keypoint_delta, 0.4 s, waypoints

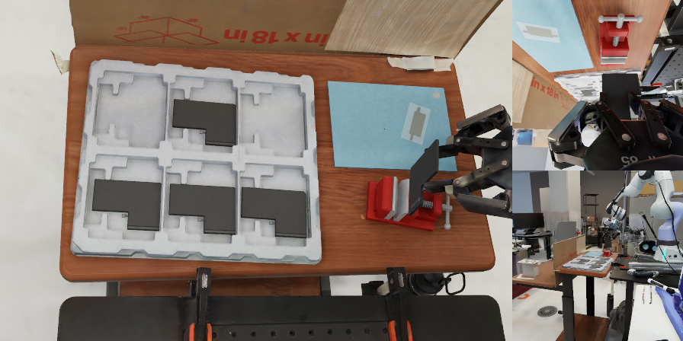R 348 721 333, -72 69 9, -13 -1 -99, 43. Camera 851, 15 91 40, 99 -16 0

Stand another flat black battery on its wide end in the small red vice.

R507517502488493462498494541
